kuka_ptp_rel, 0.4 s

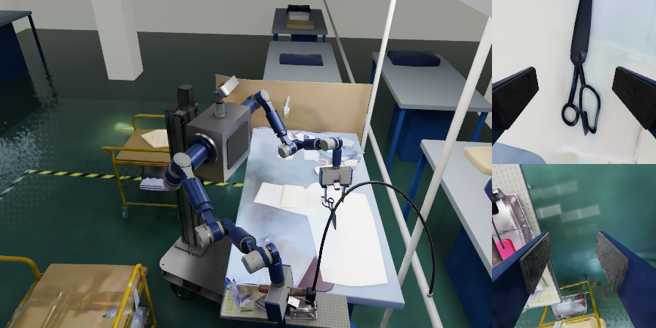R joints -27 58 110 -45 2 105 -43, 631 -620 177, 17 2 -98, 12 -99 0, 47. L joints -131 -104 114 -77 -14 106 29, 599 179 72, 12 -20 -97, -88 -47 -1, 79. Torso joints 507. Base. Head 6 52. Camera 829 -1322 1284, -36 74 -56, 90 44 0

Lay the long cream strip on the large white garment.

R: GRIP(46.4)
L: PTP_REL {A1 4.51, A2 -0.32, A3 -8.25, A4 -10.22, A5 9.76, A6 1.62, A7 -8.38}
L: GRIP(80.5)
SET_base({forward 0.2, left 0.0, turn_left -0.05})
